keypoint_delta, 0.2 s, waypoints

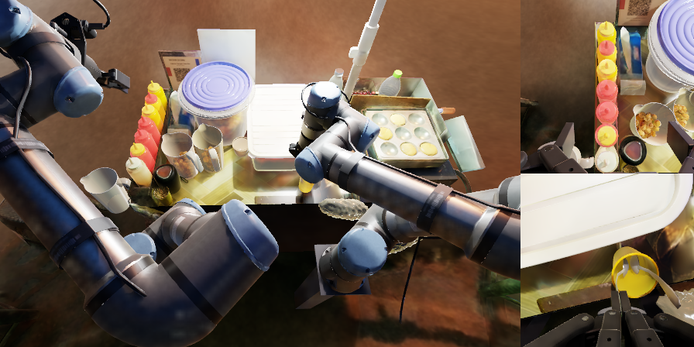R 165 770 506, 0 100 0, 98 0 -21, 2. L -390 504 557, -1 87 49, 100 0 3, 87. Camera 936, 1 86 52, 100 -2 0

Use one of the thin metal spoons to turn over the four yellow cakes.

R500445500503501501495501503
